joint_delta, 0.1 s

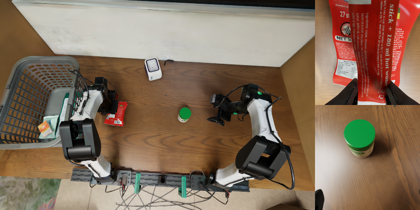R joints -16 102 81 -71 -41 -92, 335 -235 165, 16 62 -76, 97 -24 0, 97. L joints 9 105 74 -59 5 7, 331 286 80, 2 -7 -100, 2 -100 7, 27. Camera 26 36 908, 40 0 -92, 6 -100 2

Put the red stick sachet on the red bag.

R500500500500500500499 L490511464527502500495
